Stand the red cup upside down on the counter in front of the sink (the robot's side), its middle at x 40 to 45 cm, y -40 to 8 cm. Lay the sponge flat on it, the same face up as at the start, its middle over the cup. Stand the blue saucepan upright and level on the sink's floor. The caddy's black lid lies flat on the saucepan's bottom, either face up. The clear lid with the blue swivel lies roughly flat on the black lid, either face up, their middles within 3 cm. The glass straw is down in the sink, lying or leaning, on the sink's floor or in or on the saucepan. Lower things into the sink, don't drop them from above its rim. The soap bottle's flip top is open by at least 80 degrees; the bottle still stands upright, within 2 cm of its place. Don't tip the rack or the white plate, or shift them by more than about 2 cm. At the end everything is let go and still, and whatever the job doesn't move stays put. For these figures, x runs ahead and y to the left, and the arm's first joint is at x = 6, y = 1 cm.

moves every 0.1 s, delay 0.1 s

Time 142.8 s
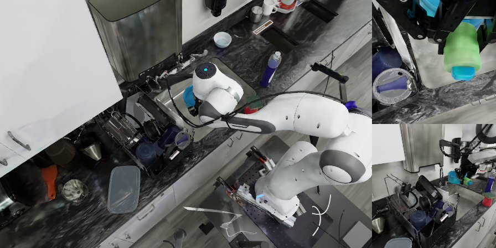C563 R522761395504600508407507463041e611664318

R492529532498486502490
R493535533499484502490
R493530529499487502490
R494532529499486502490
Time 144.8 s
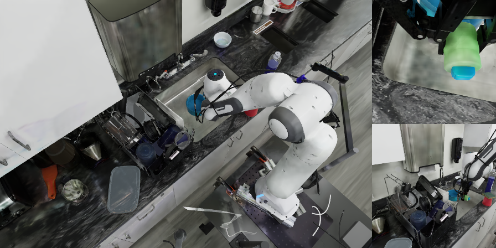C563 R534811422501600503439503421041e585669347

R493542533501488501490
R493547533502487502490
R491540529502489502490
R490544527502490502490
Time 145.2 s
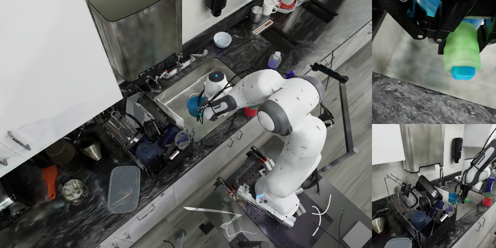C563 R536822426501600502445503416041e580674355

R488546525501491501490
R488550524501491502490
R487544522502492502490
R487547520502493502490e475534533
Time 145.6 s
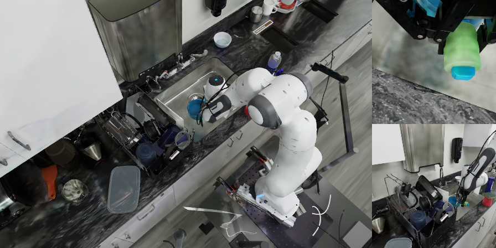C563 R537832428501600502449502414041e575679362

R487549518502494502490
R486553517502495502490
R486546516502495502490
R486546516502495502490
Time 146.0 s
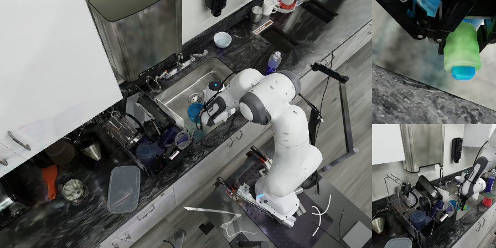C563 R537843429501600502450502413041e570686369

R486544516502495502490
R487541516502496502490
R487538515502496502490
R487531514502496502490
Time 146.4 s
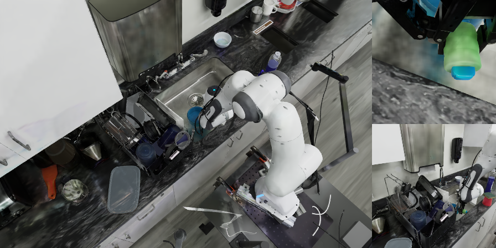C563 R537854430502600502450502413041e566693375

R487527514502496502490
R487524514502496502490
R488521513502496502490
R488520513502496503490
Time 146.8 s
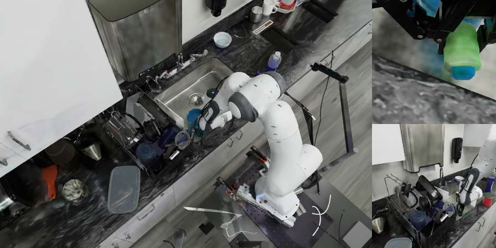C563 R536860430502600501450502413041e564698378

R488520512503496503490
R489520512503496503490
R489520511502496502490
R489517511502496502490
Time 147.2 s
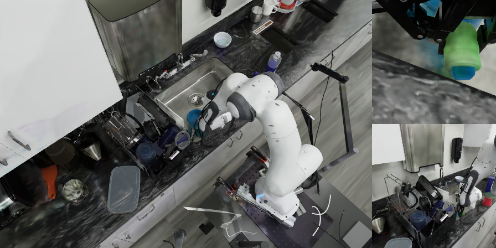C563 R536863430502600502450502413041e563701379

R488514512502496502490
R488511512502496502490
R488509511502496502490
R489509510502496502490
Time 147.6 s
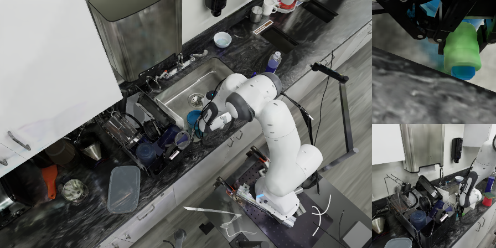C563 R536864431502600502450503413041e562703380

R489509510502496502490
R491509508502496502490
R494507506501497502490
R497505504
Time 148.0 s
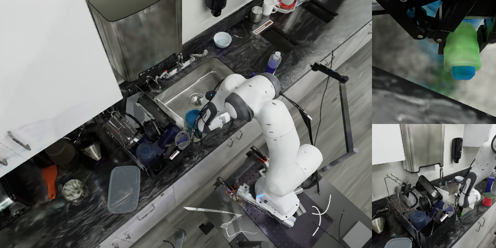C563 R534866433500600503453503412041e562704381

R500501502
hold
R501498499
R500498498
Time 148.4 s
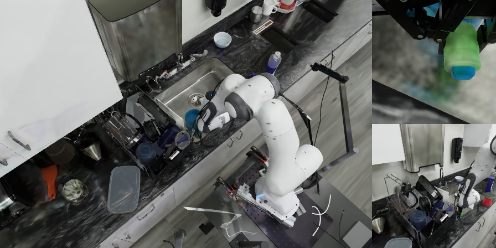C563 R533867434499600504454503411041e562706382

R500498498
R500498498
R501498498
R501498499
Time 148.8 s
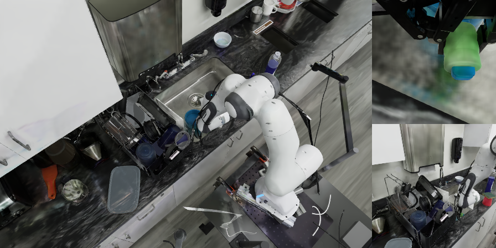C563 R533867433499600503454503411041e562705382

R501498499
R501498499
R501498499
R501498499
R501498499
R501498499
R501498499
R501498499
R501498499
R501498499
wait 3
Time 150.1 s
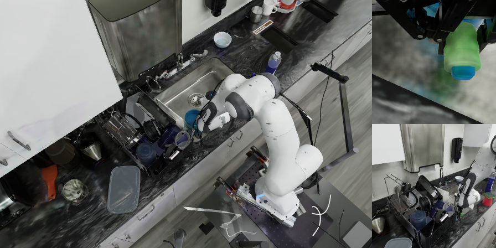C563 R533866433499600503454503411041e562705382

hold
hold
R500501500500500499525
R500501500500500499525
R500501500500500499525
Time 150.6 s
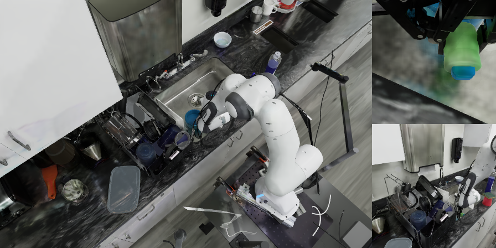C563 R533866433499600503454503411044e562705382

R500501500500500499518
R500501500500500499509
hold
hold
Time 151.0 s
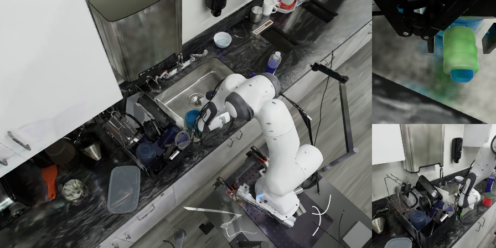C563 R534866433499600504454503411066e562705382

hold
hold
hold
hold
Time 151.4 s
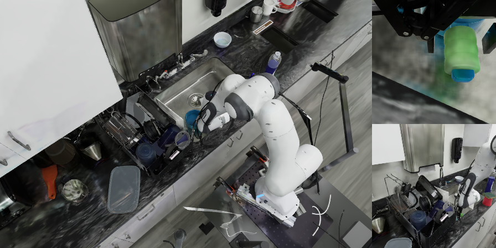C563 R533866433500600503454503411066e562705381

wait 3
R499485501
R499470501
R499447500501500501500
R500429496501501502500
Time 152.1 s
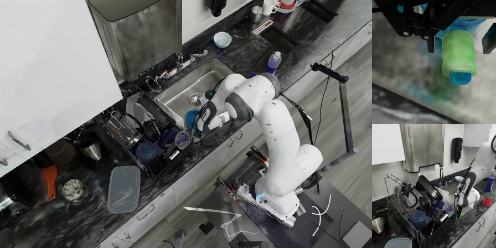C563 R533864434500600504454503412066e563702380

R502417489503502505522
R503413482504503507522
R505413475506504509520
R505415470507504510510
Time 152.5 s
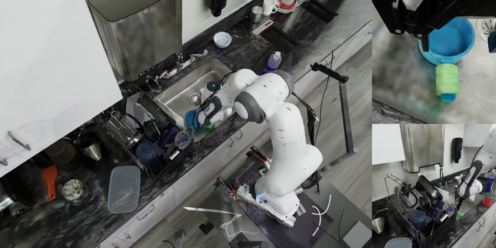C563 R531843435496600508452505413082e569688371

R504416469508505511500
R504416470509505512500
R504416473510505513500
R505417474511505513500
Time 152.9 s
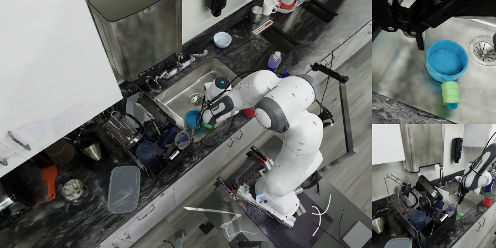C563 R530819429486598514447505415088e581674355

R506417476511505513500
R507417477512505512500
R507418477511505512500
R507419475511505512500
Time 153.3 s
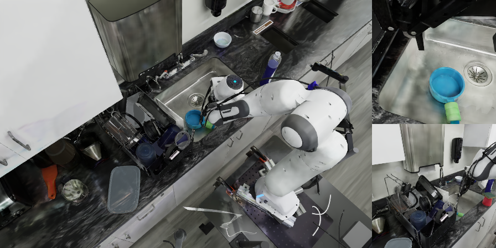C563 R529796424475594524442506419088e595665335

R503422469509505511500
R499425464508505509500
R491434454505505506500e536518411
R486443447503506503500e528523416
